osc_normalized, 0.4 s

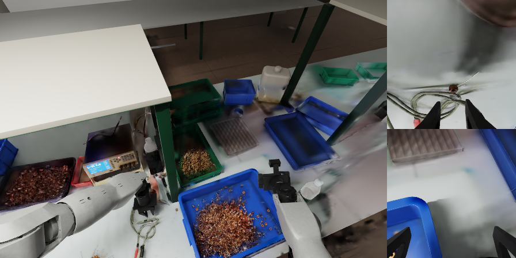R 596 -302 155, 78 -9 -62, 1 -99 14, 89. L 451 268 45, -32 -12 -94, 21 -98 5, 25. Base. Camera 158 61 986, 66 0 -75, 0 -100 0

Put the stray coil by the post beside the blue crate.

[0.000, 0.000, 0.000, 0.000, 0.000, 0.000, -0.98, -0.026, 0.003, -0.058, 0.004, 0.030, -0.015, 0.43, 0.000, 0.000, 0.000]
